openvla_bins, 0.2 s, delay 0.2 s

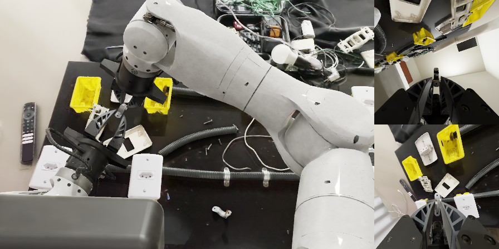R -141 -46 750, -35 43 83, 85 51 9, 12. L -159 -17 756, 38 -75 55, -86 -51 -10, 29. Camera 819, 0 -50 -86

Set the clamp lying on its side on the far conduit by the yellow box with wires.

145 120 139 136 133 120 16 118 137 120 127 127 139 85
